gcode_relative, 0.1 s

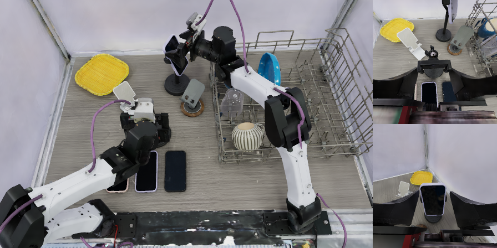R 552 65 251, 52 85 0, 85 -52 9, 86. L 295 155 158, 93 -4 -36, -4 -100 -1, 86. Camera -161 16 945, 50 2 -87, -1 -100 -3

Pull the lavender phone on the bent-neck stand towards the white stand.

T1 G91 G1 X1.0 Y2.2 Z-0.7 A0.0 B-0.3 C0.2 S86.9
T2 G91 G1 X3.2 Y-0.2 Z-0.8 A0.2 B0.3 C0.4 S87.0
